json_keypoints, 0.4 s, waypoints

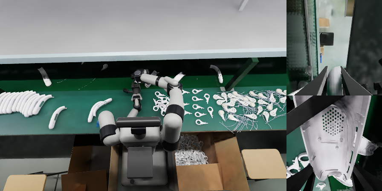R 520 -42 118, 14 -23 -96, 99 -4 16, 50. L 530 54 105, 99 8 10, -10 4 99, 17. Camera -189 -28 1194, 46 1 -89, -1 -100 -2
{"right": {"points": [503.2, -13.5, 233.3, 485.8, -40.2, 112.4, 555.1, -43.0, 123.4]}, "left": {"points": [410.9, 44.2, 93.0, 528.2, 54.4, 122.8, 531.8, 52.7, 86.3]}}

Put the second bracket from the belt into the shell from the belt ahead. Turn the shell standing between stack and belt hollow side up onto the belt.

{"right": {"points": [503.2, -11.9, 234.2, 505.5, -39.2, 116.4, 534.3, -40.4, 120.9]}, "left": {"points": [411.2, 45.0, 93.7, 527.9, 56.6, 129.5, 532.6, 54.2, 79.7]}}
